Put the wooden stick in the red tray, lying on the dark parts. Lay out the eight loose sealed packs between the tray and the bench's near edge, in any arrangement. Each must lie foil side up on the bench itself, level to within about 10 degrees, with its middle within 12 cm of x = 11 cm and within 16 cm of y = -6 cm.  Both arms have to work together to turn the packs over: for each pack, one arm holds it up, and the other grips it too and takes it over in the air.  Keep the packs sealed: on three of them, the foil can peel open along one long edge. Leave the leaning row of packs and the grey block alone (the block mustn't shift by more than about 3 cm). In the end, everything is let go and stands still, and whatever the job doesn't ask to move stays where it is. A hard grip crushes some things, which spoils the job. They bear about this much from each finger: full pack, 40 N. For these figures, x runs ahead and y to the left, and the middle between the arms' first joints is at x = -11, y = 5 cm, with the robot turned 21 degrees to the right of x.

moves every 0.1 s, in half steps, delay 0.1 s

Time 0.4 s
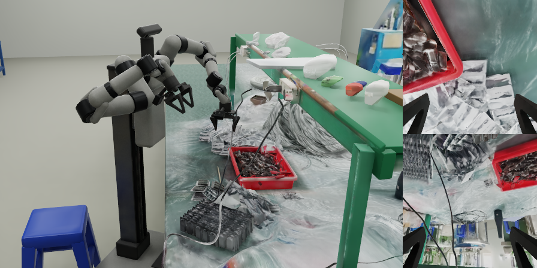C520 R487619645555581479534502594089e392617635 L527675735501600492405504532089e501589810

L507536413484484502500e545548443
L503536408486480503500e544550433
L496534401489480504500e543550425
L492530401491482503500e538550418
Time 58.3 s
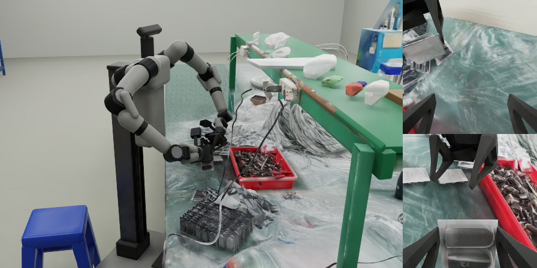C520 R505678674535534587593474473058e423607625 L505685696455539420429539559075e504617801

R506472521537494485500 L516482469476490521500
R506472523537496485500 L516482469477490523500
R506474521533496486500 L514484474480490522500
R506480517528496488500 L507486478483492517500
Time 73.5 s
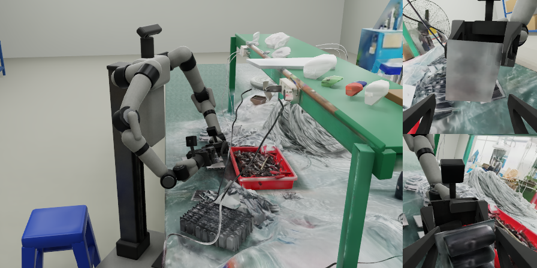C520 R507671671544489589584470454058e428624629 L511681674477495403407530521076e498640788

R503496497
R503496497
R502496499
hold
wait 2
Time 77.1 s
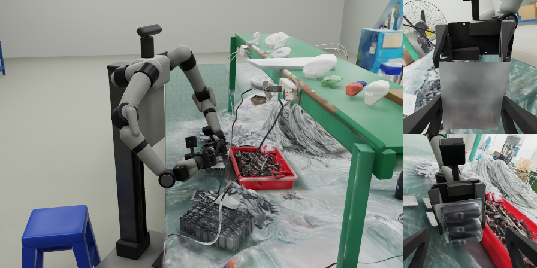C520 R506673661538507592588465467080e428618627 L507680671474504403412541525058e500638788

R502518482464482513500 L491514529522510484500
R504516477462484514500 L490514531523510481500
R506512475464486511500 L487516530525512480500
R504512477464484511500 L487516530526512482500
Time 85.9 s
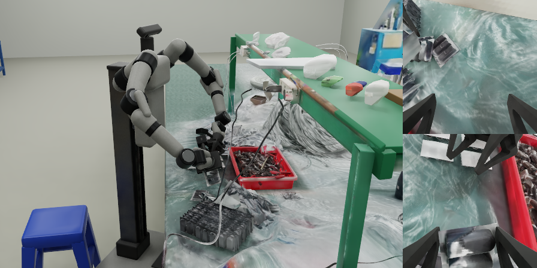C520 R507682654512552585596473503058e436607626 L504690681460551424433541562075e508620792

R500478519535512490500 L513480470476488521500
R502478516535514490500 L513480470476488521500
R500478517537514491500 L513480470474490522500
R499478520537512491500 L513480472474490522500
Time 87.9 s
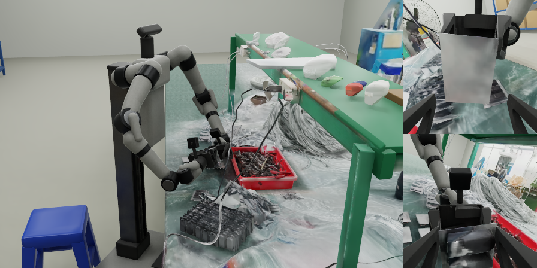C520 R508669663537486592586468460058e429626630 L512682667469499405409530529075e500641782

L502494499
L502494499
L502494499
L500496500
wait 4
L495492485500498500500
L490486472501496502500
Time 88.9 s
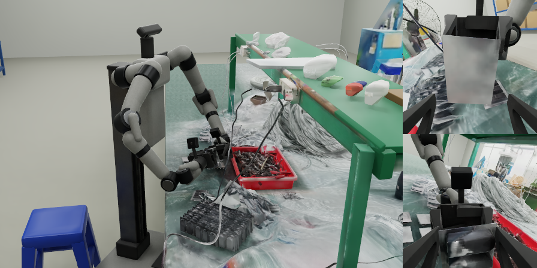C520 R507669663537487592586468460058e429626630 L513681667470498405409530528075e500641782

L485484465501494502500
L482488468501494502500
L489494476
L493496481
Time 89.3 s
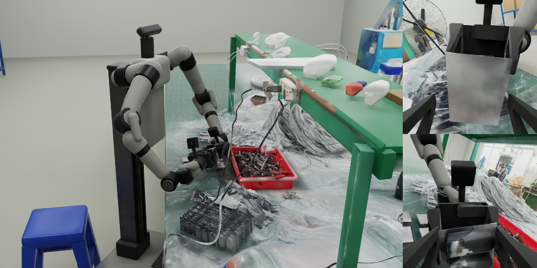C520 R507669663537487592586468460058e429626630 L511678661475497403407529523075e500642780

L494502489502502499495
L494502496502502499495
L495504498502500499492
L497504499502500499492
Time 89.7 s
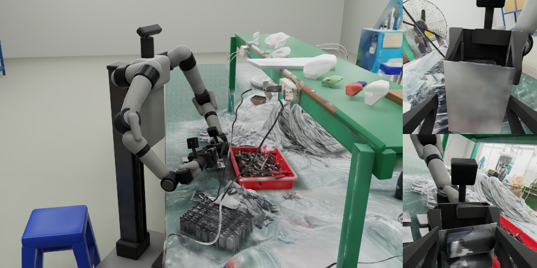C520 R507669663538487592586468460058e429626630 L510677660474497403407529524068e500642779

L500506500502500499492
L502504499502500499492
L499502498502500499492
L499502498502500499492
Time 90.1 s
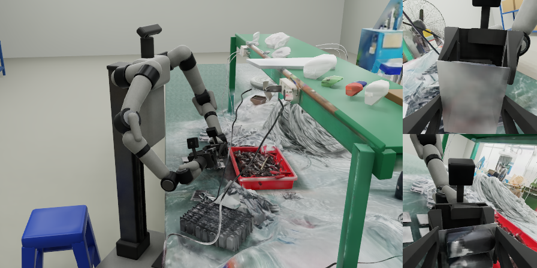C520 R507669663538487592586468460058e429626630 L509678660473497404407529525059e500642779

L502504499503500501495
L502502499500500500495
R500500500500500500514 L500502500500500500506
R500500500500500500512
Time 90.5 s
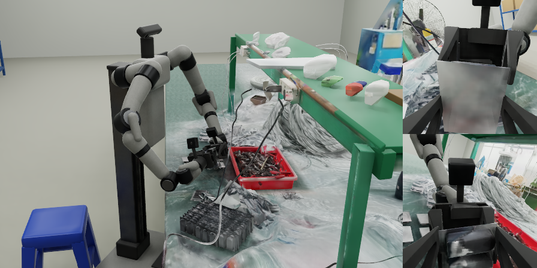C520 R507669663538487592586468460060e429626630 L509678659473497404407529525059e500642779

R500500500500500500508
hold
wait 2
R493504481 L500498506
R486508462496500501500 L502500512502502499500
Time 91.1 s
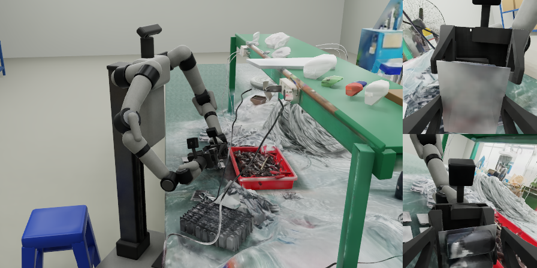C520 R507669662537486592586468461069e429625630 L509678659474498404407529525059e500642780

R487514458486498503511 L504504518506504494500
R491516463477494506511 L506508521511506490500
R495516470470492506507 L506506517514508486500
R502510470468492505500e500476489 L502510518518510485500
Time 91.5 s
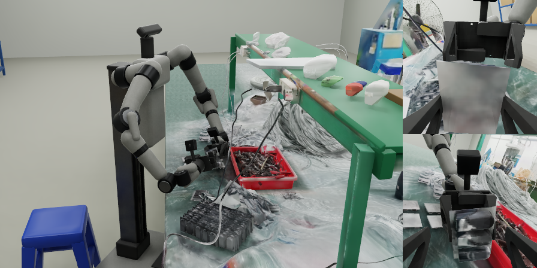C520 R505672657534497594588467467080e428624629 L511679662472503404409531527059e501639781

R504512471466492506500e502472489 L503512520520512484500
R504514475464490507500 L503512520519512482500
R502516482465488508500 L505512519520512480500
R506512476464492507500 L503512520522512479500
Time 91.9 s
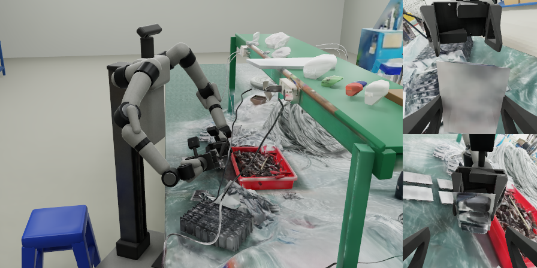C520 R505675653524524594592464485080e430617627 L511682666466521408416536540059e505632784

R505512473462492505500 L506512521522512479500
R501514474462490507500 L507512521523514481500
R505510479464490507500 L506514521523514481500
R506510481463490505500 L505512519522512479500
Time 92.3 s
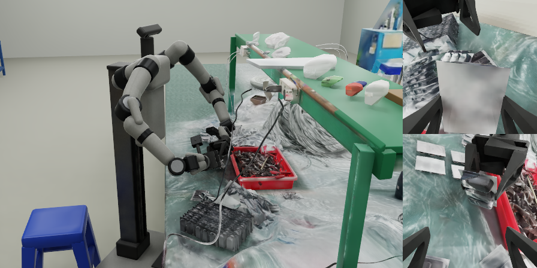C520 R505679649516548586595467500080e431610625 L512685669462539416425540553059e508625785

R505510479462490505500 L506512521522512479500
R504510477464490507500 L506512521523514481500
R506508476464490507500 L507512521523512481500
R504510477464490507500 L506512521522512479500
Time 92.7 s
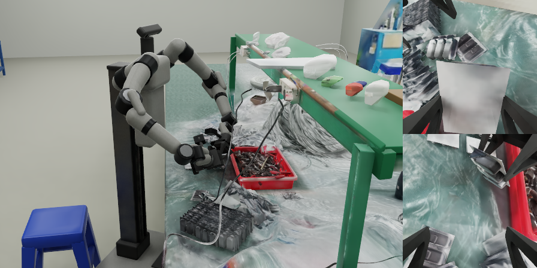C520 R506682645507570571595474516080e432604624 L513688673462557427435539564059e511619784

R505510479463490505500 L506510521522514479500
R504510477463490505500 L507512521523514481500
R505510479463490505500 L507510519523512481500
R505510479463488505500 L504510516520512480500
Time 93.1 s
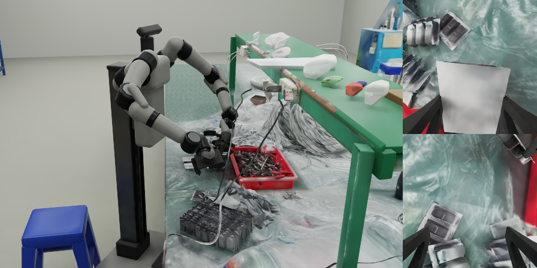C520 R506685642498586551594485529080e433599624 L515691678465572440445536576059e513613783

R505510479464488507500 L501508515520514480500
R505510479464490507500 L504508518523514481500
R505510483464488507500 L504508518523514481500
R506510487464488507500 L505508513520514480500
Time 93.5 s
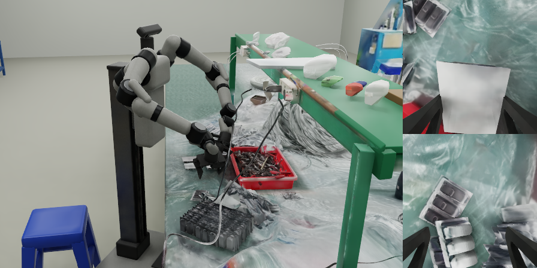C520 R507688637491596527592497538080e434597624 L516694682471585455456530585059e514608780

R507510485464488507500 L503508514520514480500
R507508483464488507500 L504508516521514482500
R507510483464488507500 L504508516521512482500
R507510485464488507500 L505508515523512481500
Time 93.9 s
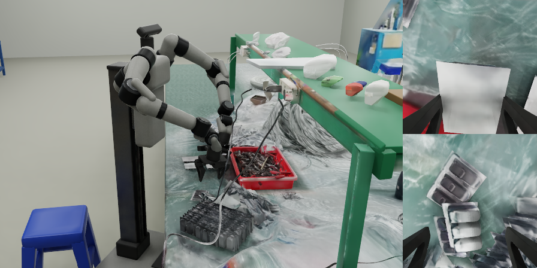C520 R507691633485599501589513544080e436596625 L517696685479593471467521592059e515604777

R504512494480492503500 L502506512518510485500
R503512501494496500500 L501500504509508490500
R501514497 L502502506506506494500
R499516496 L500502506506504494500
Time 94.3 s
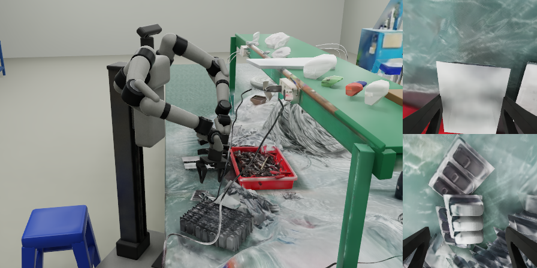C520 R508692632484598490587519546080e438597626 L517697687484597480474515595059e516602774

R497516499 L501502504506504494500
R497514499 L501500504507504495500
R499514498 L501500504505504496500
R497516499 L501502504505502496500
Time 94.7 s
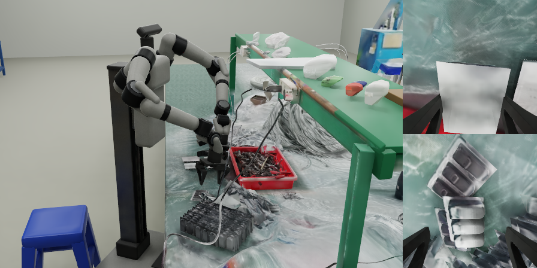C520 R507695632484598490587519546080e438598626 L517697687487598484476513596059e516601772

R498510501 L501502504
R500506500
R501504497
hold
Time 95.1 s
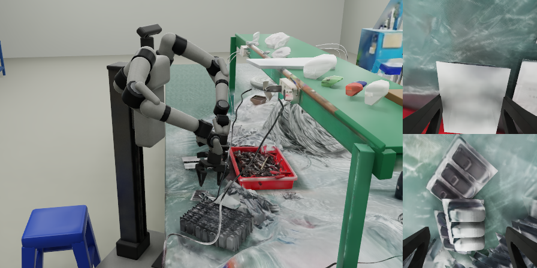C520 R507696632484598490587519546080e439599626 L517698688488598485476512596059e516601772

hold
hold
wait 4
R496522495501506497500 L501516502508506493500
R492544490502512495500 L501532502516510486500
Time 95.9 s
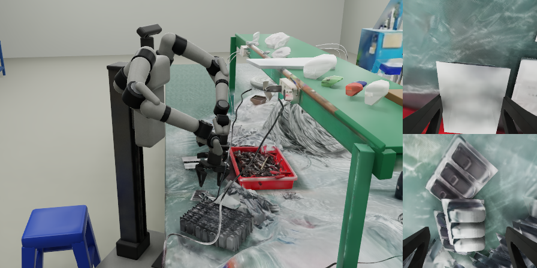C520 R507697631485598491587518545080e439600626 L517699688490599488478510597059e516601770

R487552488502514495500 L497536499520510484500
R488546490504514494500 L496530495518510485500
R494534494503508497500 L497524497509508490500
R496526495 L497520497
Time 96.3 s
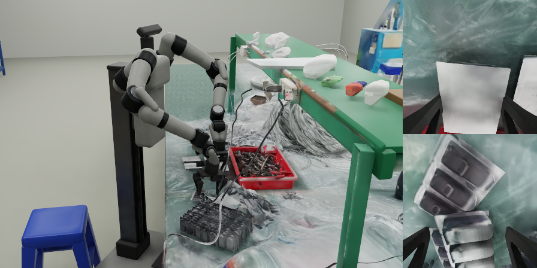C520 R504707629487599494592514538080e438604626 L517705688500600500486500599059e516603764

R502516499 L499514498
R503510503 L498514501
R502506499 L493512498
R502508499 L495512498
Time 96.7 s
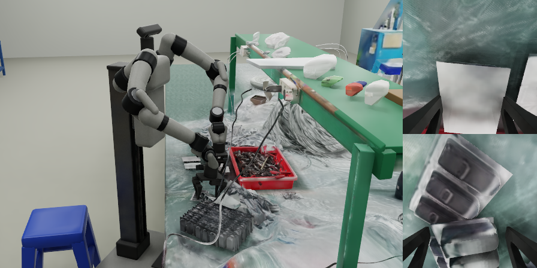C520 R504709629487599494592514538080e438605626 L518707689501600501486499599059e516604762

R502508499499500498495 L497508497499500503514
R500508500499500498495 L495504498499500503512
R499506498500500500492 L495502498499500503508
R497506497501502502492 L495502498
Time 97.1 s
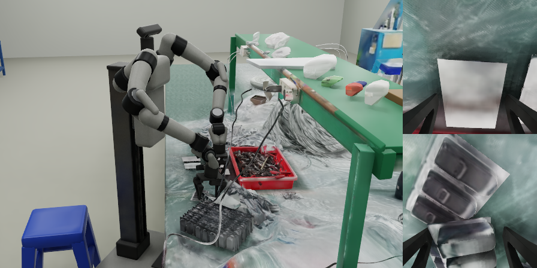C520 R505709629488599494591513538073e439606626 L519707689501600501485499599070e516604762

R496506499501502502492 L494502496
R493504498499500503492 L495502498
R495502498498500501492
R496502499500500500492
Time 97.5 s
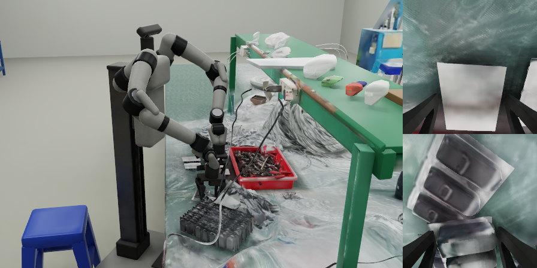C520 R506709629488599494592513538061e439606626 L518708689500600501486499599070e516605762

R496502501501500502492
R496502501501500502495
R496500501500500500495
R490500502500500500506 L500490500
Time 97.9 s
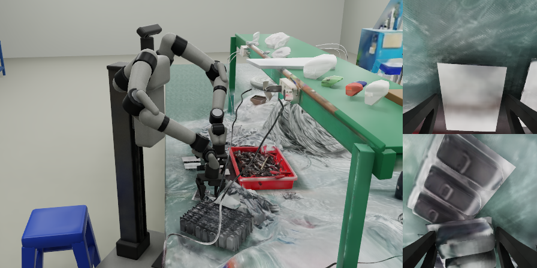C520 R506709629488599494592513537059e438606626 L518708689500600501486499599070e516605762

R481498505 L500480500
R482480502 L499476496493496505500
R491464499 L502474493486492509500
R505454502508502497500 L506476494483488512510
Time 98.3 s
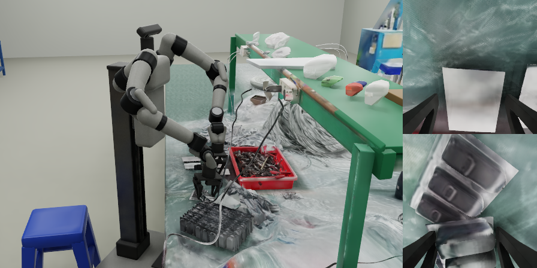C520 R501708630486599495591514538059e436604626 L516705687496600495484504599070e516604765

R516446503512504493500 L502480495482488515510
R518450508522506490500 L498482490479488518506
R519456517528508490500 L494486489478486521500
R518464521534508488500 L493490492477486523500
